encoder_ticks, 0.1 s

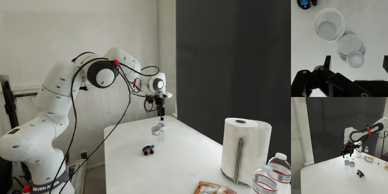R joints -19 32 43 -93 -24 116 47, 645 191 192, -1 0 -100, 27 96 0, 88. Camera 228 -561 533, 37 91 -19, 92 -38 -5
1833,2409,2538,985,1770,3370,2579,88

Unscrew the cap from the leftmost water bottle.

1832,2401,2535,979,1771,3371,2578,88
